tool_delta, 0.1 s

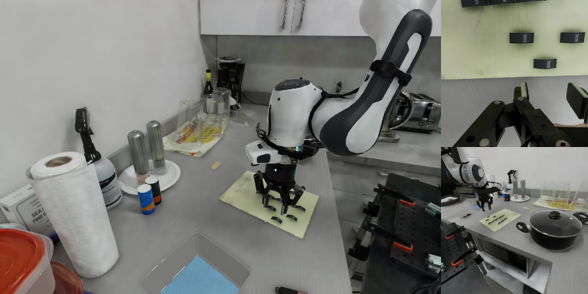R 156 429 450, 2 100 0, 80 -2 -59, 48. Camera 495, 1 47 88, 100 -1 0

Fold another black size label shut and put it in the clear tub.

R516507518502499498499
